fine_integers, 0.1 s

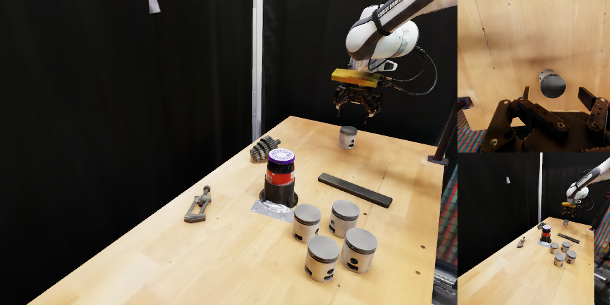R 604 -343 109, 1 -1 -100, 99 -12 1, 88. Camera 412 612 475, 53 -69 -48, -80 -60 -3
60360,-34279,10941,23425,20756,52,8760

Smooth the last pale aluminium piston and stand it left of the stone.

61041,-35194,10140,23362,21078,-22,8734
